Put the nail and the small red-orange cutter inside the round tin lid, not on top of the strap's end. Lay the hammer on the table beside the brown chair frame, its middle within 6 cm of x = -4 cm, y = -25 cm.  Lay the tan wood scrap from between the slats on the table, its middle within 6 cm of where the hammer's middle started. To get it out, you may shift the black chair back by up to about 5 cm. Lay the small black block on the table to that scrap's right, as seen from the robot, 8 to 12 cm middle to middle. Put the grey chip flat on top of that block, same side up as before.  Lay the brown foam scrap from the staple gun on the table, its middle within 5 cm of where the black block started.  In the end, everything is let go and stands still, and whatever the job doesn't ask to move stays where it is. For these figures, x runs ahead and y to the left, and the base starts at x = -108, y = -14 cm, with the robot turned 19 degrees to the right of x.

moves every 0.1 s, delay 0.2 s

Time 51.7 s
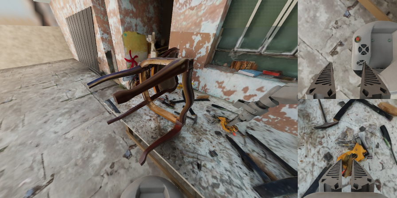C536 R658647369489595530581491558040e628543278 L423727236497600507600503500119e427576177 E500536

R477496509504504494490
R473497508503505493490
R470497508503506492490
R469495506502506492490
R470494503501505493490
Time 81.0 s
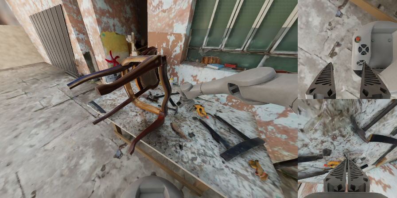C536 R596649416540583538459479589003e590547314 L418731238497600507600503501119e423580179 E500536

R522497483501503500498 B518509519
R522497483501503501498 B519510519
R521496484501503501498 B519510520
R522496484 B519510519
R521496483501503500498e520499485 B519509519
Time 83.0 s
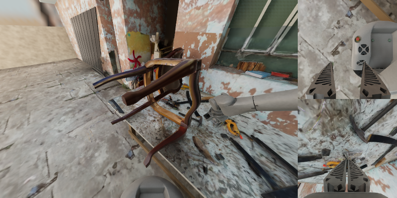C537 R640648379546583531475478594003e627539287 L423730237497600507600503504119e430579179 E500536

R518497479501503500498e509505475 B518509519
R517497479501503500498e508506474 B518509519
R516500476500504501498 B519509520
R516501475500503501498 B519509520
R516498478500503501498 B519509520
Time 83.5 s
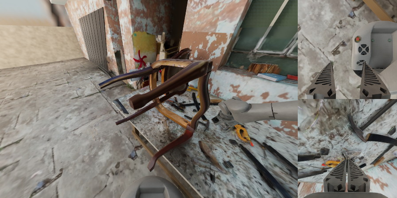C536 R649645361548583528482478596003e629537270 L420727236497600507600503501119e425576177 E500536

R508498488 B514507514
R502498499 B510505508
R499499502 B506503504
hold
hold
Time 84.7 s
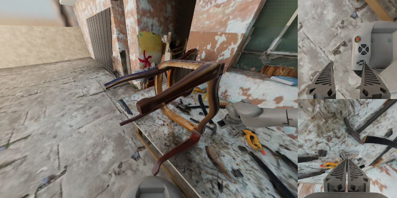C536 R657640357547584527485477596003e634534266 L423723239497600507600503500119e428572180 E500536

R492500531502499509498
R492501532502498509498
R492502532502498509498
R491503532502498509498e496492519
R491502532503499509498e495493519
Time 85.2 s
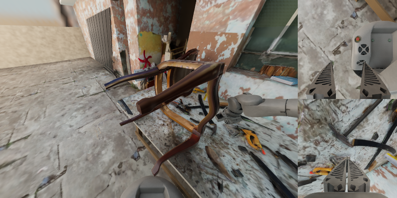C536 R652640373532589532488471595003e633532271 L423723239497600507600503500119e428572180 E500536

R491497536504499508498
R490498535503498509498
R489503529502498509498
R489503529503498508498
R485505527503498508498
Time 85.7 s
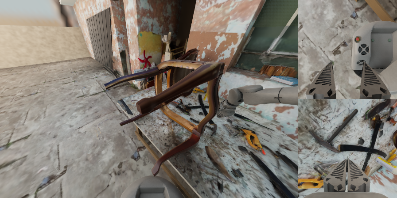C536 R647639388518591537491464593003e630531279 L423723239497600507600503500119e428572180 E500536

R482505526503499509498
R478505524504499509498
R476506522504498509498
R474507520504498508498
R473507520504499508498
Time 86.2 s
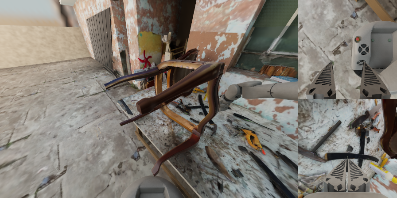C536 R637639403502590544496456590003e627534286 L423723239497600507600503500119e428572180 E500536

R471507519504499508498
R472508518505499508498
R471508517505499508498
R471508517504498508498
R470508517504498508498
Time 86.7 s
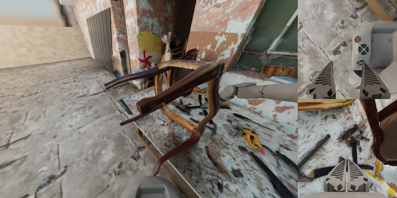C536 R622641414487584553502447585003e623538291 L423723239497600507600503500119e428572180 E500536

R470508516505499508498
R477508511504499506498
R484508507502499504498e494514503
R492505504e496511502
R499510496
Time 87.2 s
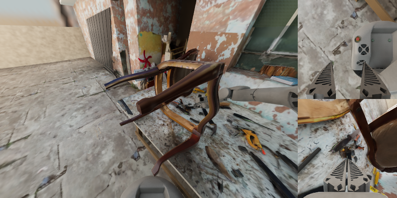C536 R610641423477577559506440580003e620543293 L423723239497600507600503500119e428572180 E500536

R500507496
R499504497
R499503498
R501503498
R501503498
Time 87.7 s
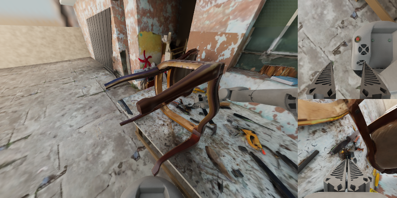C536 R610643422477578559506441581003e620545293 L423723239497600507600503500119e428572180 E500536

R501502499
hold
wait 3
R496504503
R493508505
R487516510500501501498
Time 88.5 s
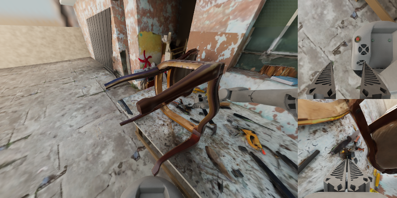C536 R610644422477578558506442581003e618546294 L423723239497600507600503500119e428572180 E500536

R482521514
R482522510
R486520506
R492515504
R495511502
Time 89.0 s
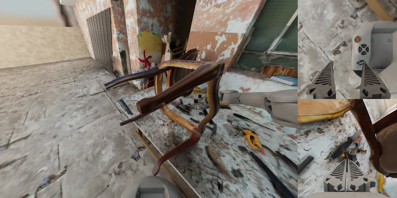C536 R604653426477578558507442581003e612552299 L423723239497600507600503500119e428572180 E500536

R497505501
R497501501
R497498502
R497498502
R497498502500500501514
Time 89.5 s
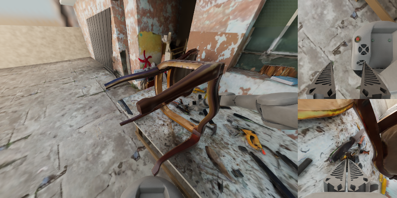C536 R603655427477578558507442581003e609555300 L423723239497600507600503500119e428572180 E500536

R498499501500500501510
R499500500500500500507
hold
R502499500
R503499501
R502499501
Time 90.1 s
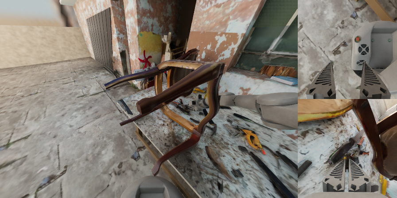C536 R603656427477578558508442581011e609555300 L423723239497600507600503500119e428572180 E500536

hold
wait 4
R501496499
R501493497
R506482491498502501500
R511474485496504501500
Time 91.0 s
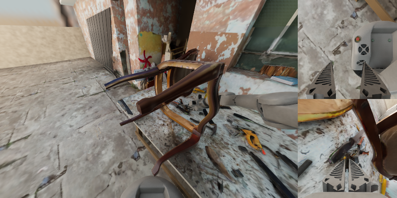C536 R603654426477578558507442581011e611552299 L423723239497600507600503500119e428572180 E500536

R526467471489511504512
R537465460483517506512
R543465456482521505516
R542466455482522504511
R542472453483522504511
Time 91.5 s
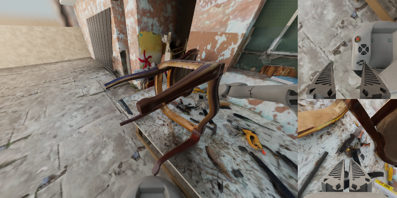C536 R618639407484590541532466588028e621540293 L423723239497600507600503500119e428572180 E500536

R542477451485523504508e508491490
R542484449486525503508e508496488
R544492445486525502506
R543494445487525500506
R545493447489526499500
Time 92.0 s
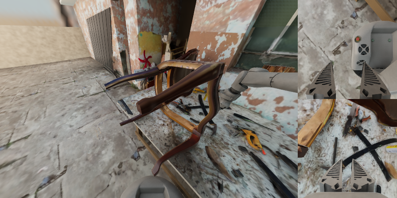C536 R639631381493598520568490573041e625534289 L423723239497600507600503500119e428572180 E500536

R544496447490526499500
R543498446490526498500
R542501446491526498505
R542502447492526497505
R542507445494526496500
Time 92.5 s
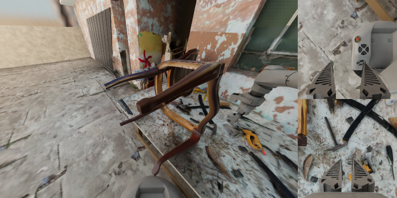C536 R661630355503600504593496536045e628533285 L423723239497600507600503500119e428572180 E500536

R540511444495525496500
R541517444496525496500
R539521446498525497500
R534526450500521497500
R530528455502518498500
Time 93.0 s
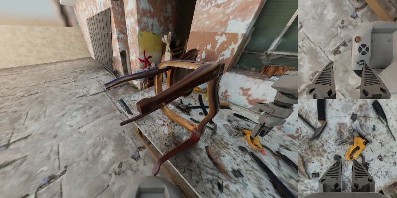C536 R682636331510599496599490494047e630536279 L423723239497600507600503500119e428572180 E500536

R520522467501513499500
R514515478501508499500
R505508492501503500500
R502504496
hold
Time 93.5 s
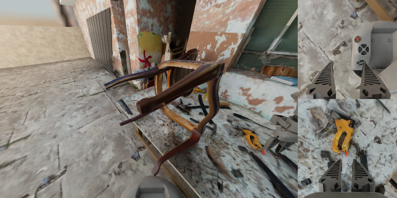C536 R690644319511599497597488478047e631540275 L423723239497600507600503500119e428572180 E500536

R498501500
R498501500
hold
hold
hold
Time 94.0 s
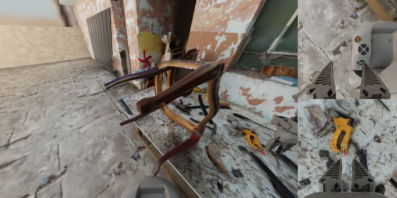C536 R690644319511599497597489478047e631541275 L423723239497600507600503500119e428572180 E500536

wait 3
R500505503500502499500
R500509504501503499500
R502518505500505497482
R503526506500508496482
R503525502499505497492
R504519496
R502509498
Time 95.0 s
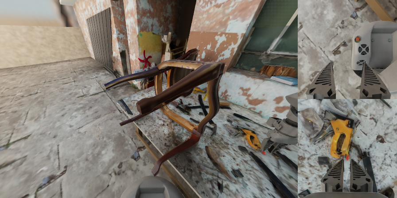C536 R690654323514599497594486469027e628545280 L423723239497600507600503500119e428572180 E500536

R500503499
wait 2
R501501499
R501502499
R501503499
R500503499
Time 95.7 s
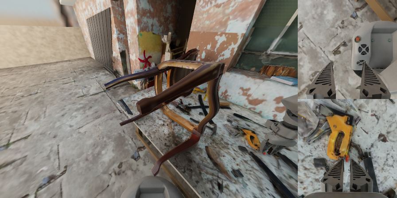C536 R690655322514599497594486469027e626548282 L423723239497600507600503500119e428572180 E500536

R500503499
R501503499
R501503499
R500502499
hold
